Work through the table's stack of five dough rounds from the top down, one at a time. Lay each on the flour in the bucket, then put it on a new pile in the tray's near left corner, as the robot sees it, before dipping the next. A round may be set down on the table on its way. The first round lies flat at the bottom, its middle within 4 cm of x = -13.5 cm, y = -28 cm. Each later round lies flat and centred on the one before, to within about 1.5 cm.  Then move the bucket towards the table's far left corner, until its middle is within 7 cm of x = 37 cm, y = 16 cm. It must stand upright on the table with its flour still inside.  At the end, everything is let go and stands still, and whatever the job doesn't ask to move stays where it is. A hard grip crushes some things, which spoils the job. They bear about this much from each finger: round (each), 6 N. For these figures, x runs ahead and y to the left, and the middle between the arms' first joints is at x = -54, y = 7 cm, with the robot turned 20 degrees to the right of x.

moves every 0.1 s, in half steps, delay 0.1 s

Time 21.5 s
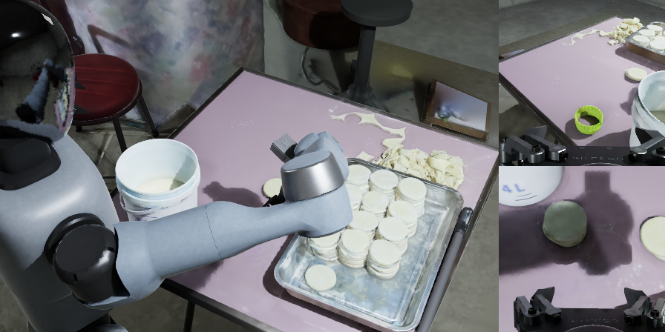C542 R507792532469591528566498576083e524677431 L400750589580557521526500403104e291720498

R358536565499450506500e468544613
R409520539502470504500e477530568
R468508517500490502500e491512525
R495502506
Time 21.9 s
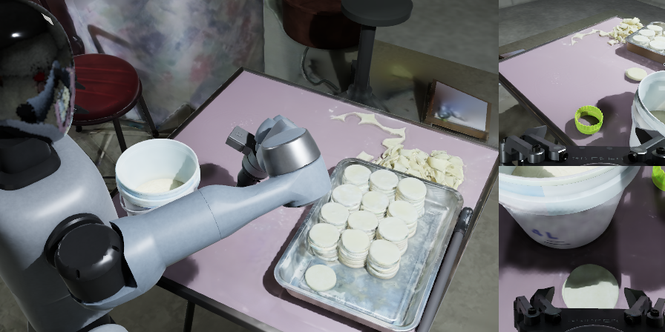C542 R483798543460590517540500592083e519684452 L400750589580557521526500403104e291720498

R499500506
R496498504
R494498501
R494498501
R496500502
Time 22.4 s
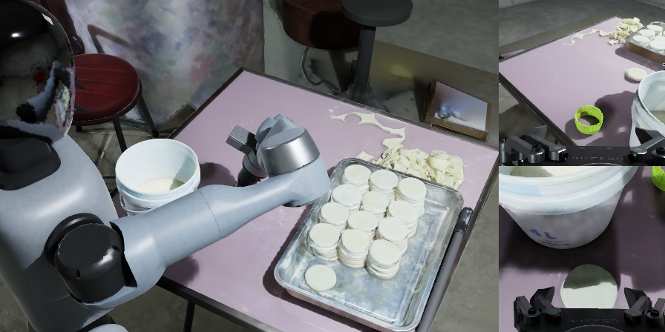C542 R483799543460590517539501592083e518684453 L400750589580557521526500403104e291720498

hold
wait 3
R500504502
R500508502
R500510500
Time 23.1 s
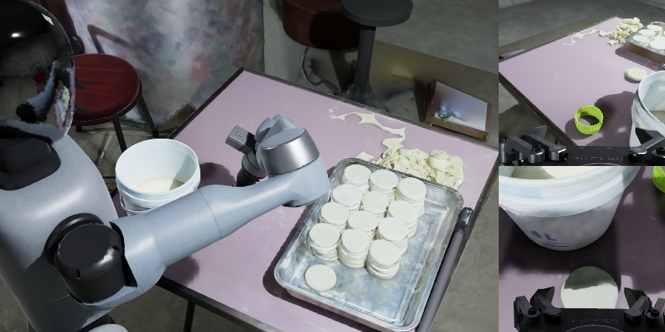C542 R482799543459590517539501592083e518685453 L400750589580557521526500403104e291720498

R502510500
R504510500e507522493
R504512500e507524491
R502510500
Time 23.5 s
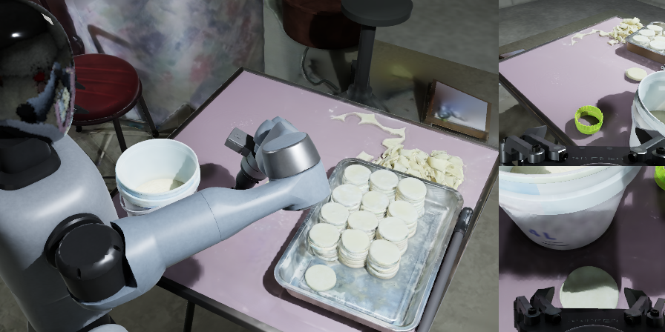C542 R482801544459590516538501592083e519687453 L400750589580557521526500403104e291720498

R504510498
R506510499
R506512501
R506510501e505520492
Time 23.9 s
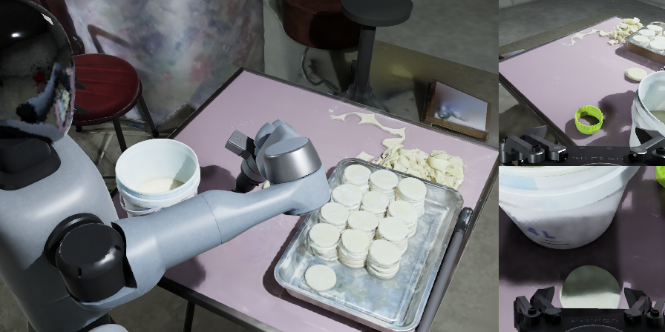C542 R482802544459590517539501592083e519690453 L400750589580557521526500403104e291720498

R504508498e505516490
hold
R504500498
R504500500
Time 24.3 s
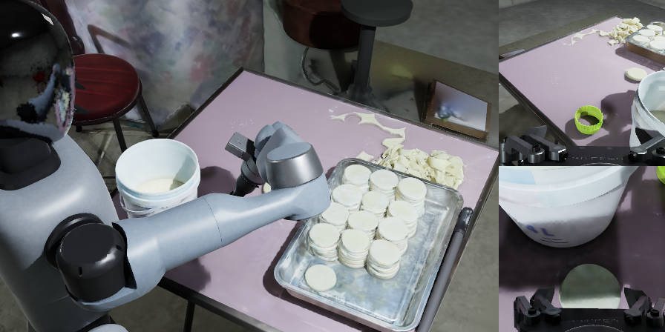C542 R482804544459590517539501592083e520692452 L400750589580557521526500403104e291720498

R504500500
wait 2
R502500500500500498495
R502500500500500498495
R500500500500500500495
R500498500500500500495
R500500500500500500495
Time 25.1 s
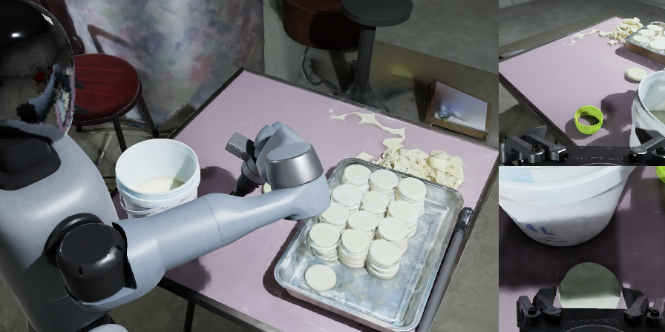C542 R482804544460590517539501592078e520692452 L400750589580557521526500403104e291720498

R500500500500500500495
R500500500500500500495
R500500500500500500495
hold
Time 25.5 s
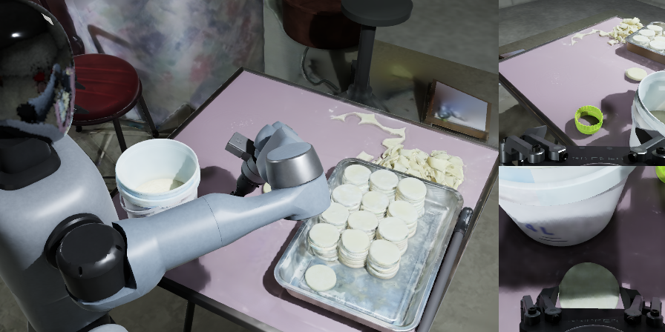C542 R482804544460590517539501592073e520692452 L400750589580557521526500403104e291720498

hold
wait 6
R500484500
R500468500
R500430500
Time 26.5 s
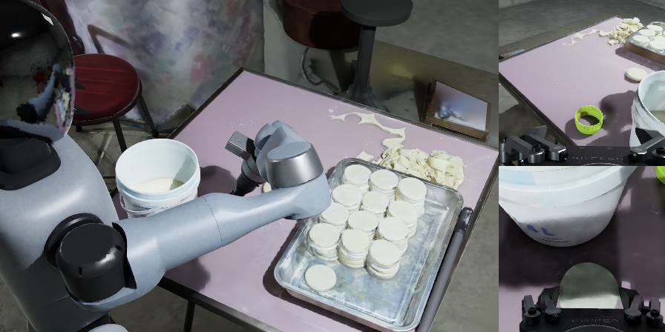C542 R482803543460590516539501592071e520691452 L400750589580557521526500403104e291720498

R498402500
R500388504502502500500
R498392502e503454470
R498394502e501456474
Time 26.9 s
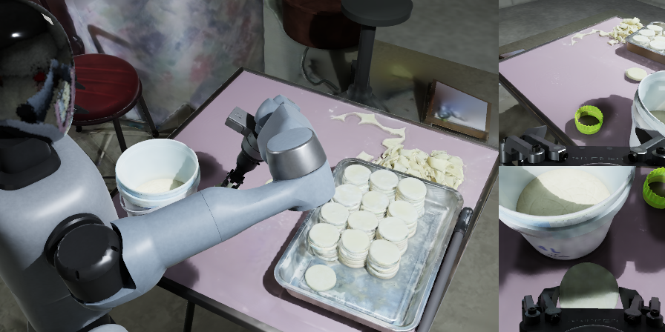C542 R483786543460590517540501592071e520681448 L400750589580557521526500403104e291720498

R498394504
R477410506502502498500
R457428507
R433458505
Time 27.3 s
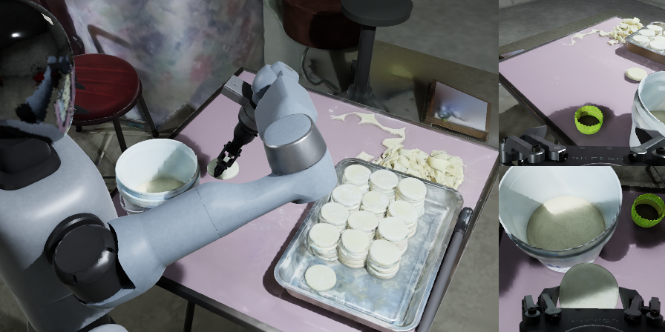C542 R480764544460590518542500591071e519672444 L400750589580557521526500403104e291720498

R427480508500500500500
R425490506
R427488508
R427486508
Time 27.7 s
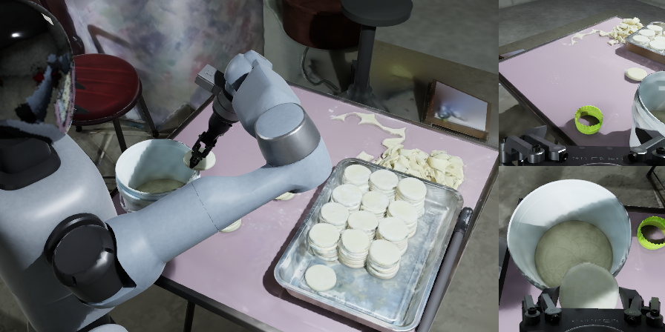C542 R467759546461590518543500590071e517668447 L400750589580557521526500403104e291720498

R427488508500500500500
R429488508e475472526
R433490507e473466525
R447492504
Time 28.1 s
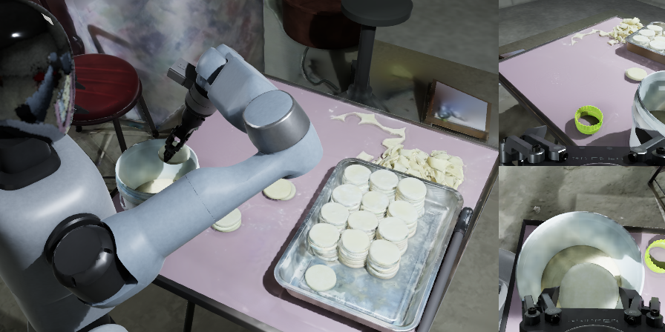C542 R452756548460590519543501590071e513666452 L400750589580557521526500403104e291720498

R458496502
R476496501
R478496502502500500500e481472508
R477496504e475464509
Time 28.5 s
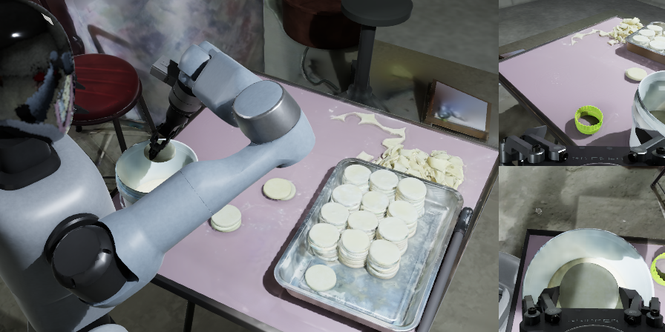C542 R445756548461590518543500590071e511663455 L400750589580557521526500403104e291720498

R478498500
R484500500
R486500501
R486498501e483480508
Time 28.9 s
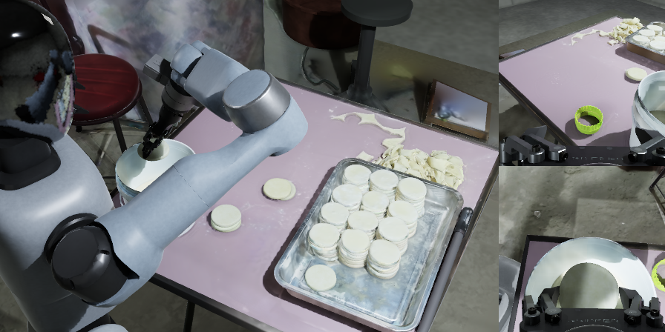C542 R441755549461590519543500590071e507658456 L400750589580557521526500403104e291720498

R486496501e479476508
R492500501
R490500501
R490500501
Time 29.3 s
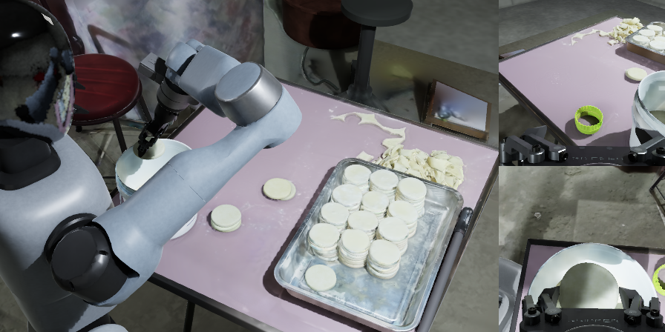C542 R439754549460590519543500590071e505656457 L400750589580557521526500403104e291720498

R494500499
R496498500e492488503
Re492490501
hold
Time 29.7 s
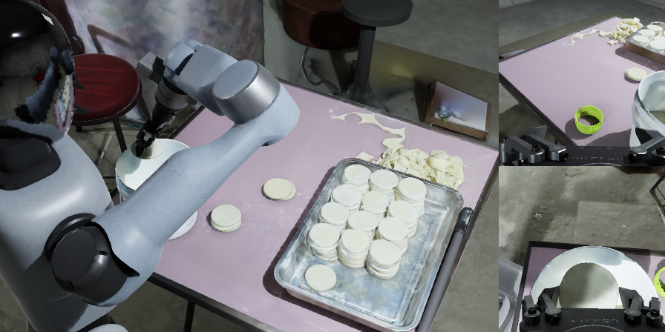C542 R438754549460590519543500590071e504655458 L400750589580557521526500403104e291720498

hold
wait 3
R502522504498502500500e505516509
R509576511e520560524
R510638515e534614538
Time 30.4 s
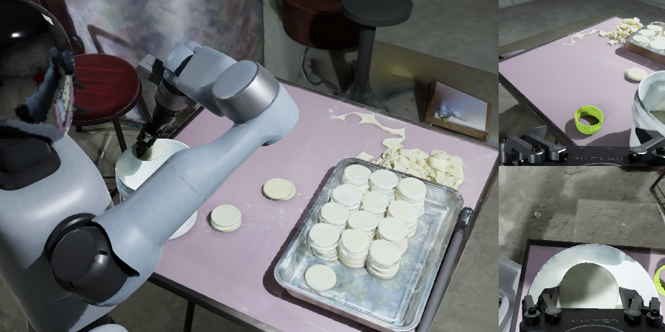C542 R438758550461590519544499590071e505659459 L400750589580557521526500403104e291720498

R499680508e536652542
R484692496e524664535
R473666487e512644523
R475606487e503596510
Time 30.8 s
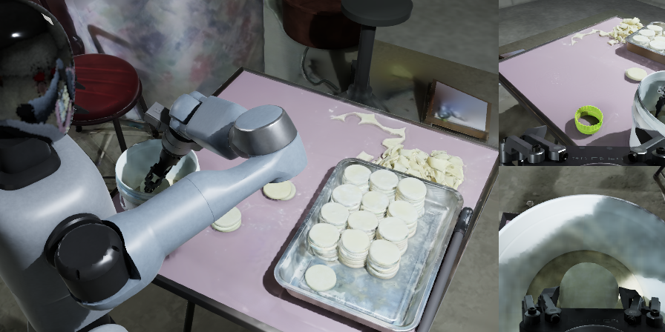C542 R438793552461590519544499590071e510685466 L400750589580557521526500403104e291720498

R487542495e502540502
R500506502
hold
hold
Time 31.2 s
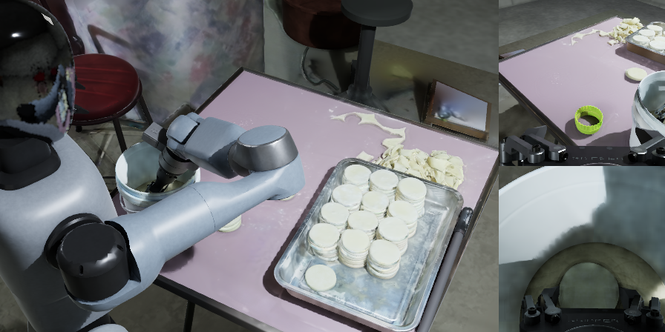C542 R435802550461590519544501590071e510695468 L400750589580557521526500403104e291720498

hold
R502500502502500500510
R500500500502500500510
R500500500500500500507
hold
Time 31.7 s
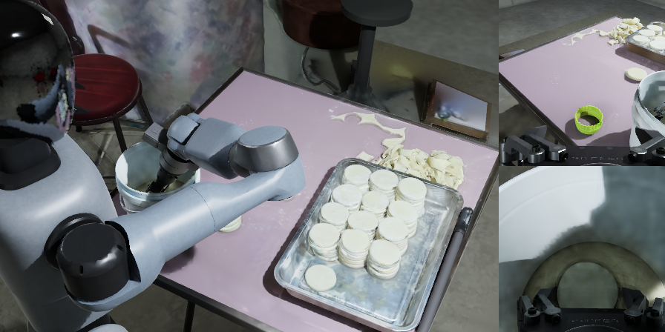C542 R436802551461590519544500590079e511695467 L400750589580557521526500403104e291720498

hold
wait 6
R500500500500500500495
R500500500500500500495
R500500500500500500495
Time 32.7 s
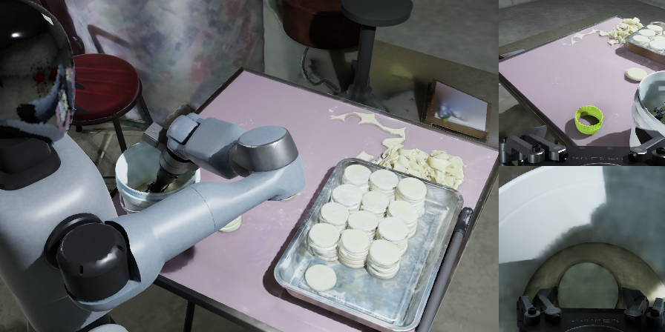C542 R435802551461590519544500590077e510695468 L400750589580557521526500403104e291720498

R500500500500500500495
R500500500500500500495
R500500500500500500495
hold
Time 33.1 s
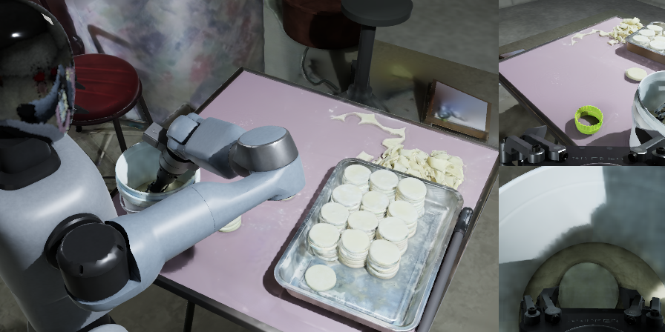C542 R435802551461590519544500590072e510695468 L400750589580557521526500403104e291720498

hold
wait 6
R500484500
R500468500
R500432500
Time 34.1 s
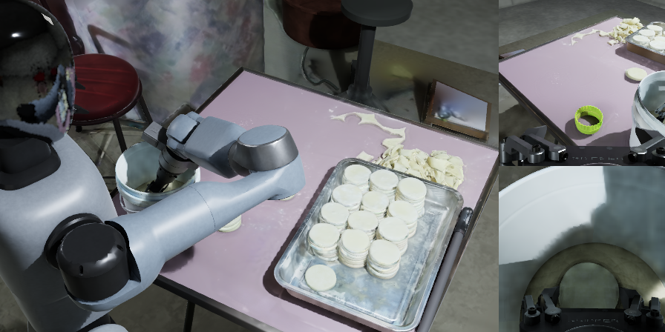C542 R435801550461590519544500590071e510695468 L400750589580557521526500403104e291720498

R502406500
R502394504
R502396502e492412485
R510398497e488404479
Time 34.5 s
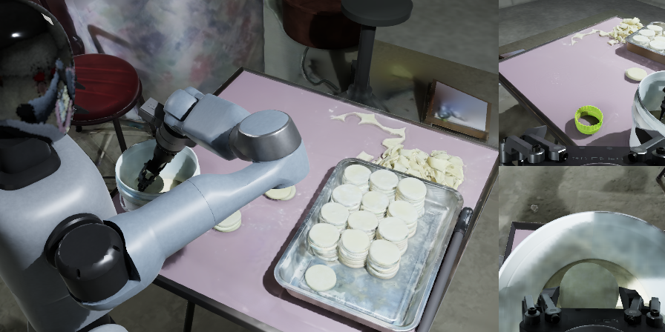C542 R435782550460590519544501590071e511683464 L400750589580557521526500403104e291720498

R521400494
R538414484
R551422475
R559440472e502432444
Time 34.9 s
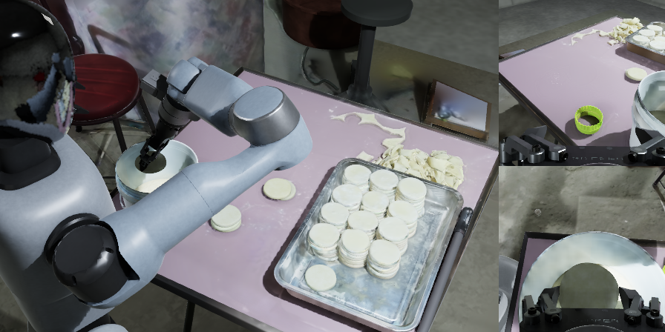C542 R439765549461590519544501590071e511669459 L400750589580557521526500403104e291720498

R557454474e495436449
R538478482
R513494495
hold
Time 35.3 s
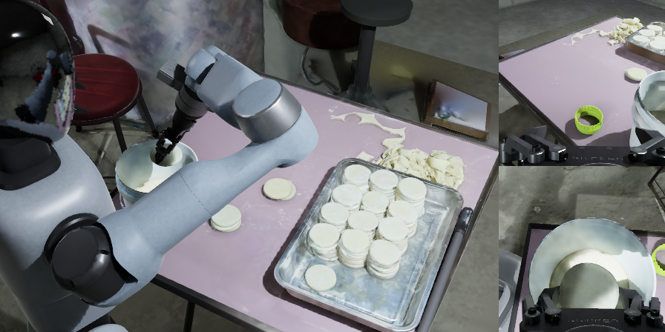C542 R449755544461590519544500590071e511659449 L400750589580557521526500403104e291720498

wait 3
R518504500500504500500e505502490
R564510501502514500500e520508468
R629522498504530500500e537518434
R685538484506544501500e548530405
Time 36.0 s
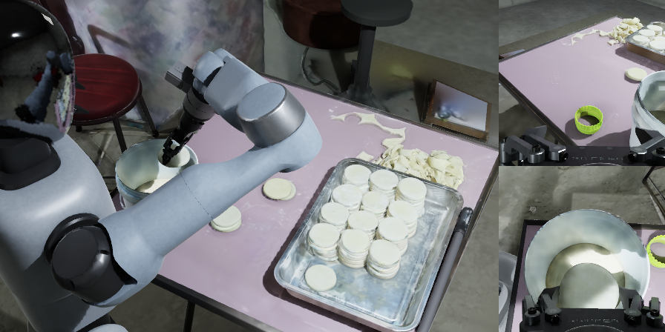C542 R454756544461590521547500588071e512659447 L400750589580557521526500403104e291720498

R718554459504552500500e549538383
R731572424502558500500e542544368
R725586393500560502500e533550361
R704596365498558504500e519552361
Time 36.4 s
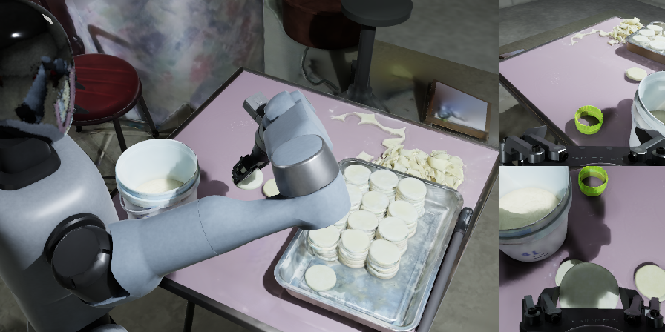C542 R497765537472589537575496566071e522666424 L400750589580557521526500403104e291720498

R671598353496552504500e506550372
R632590357494544501500e496544391
R591572383494534501500e493534417
R548544427496520502500e493520451
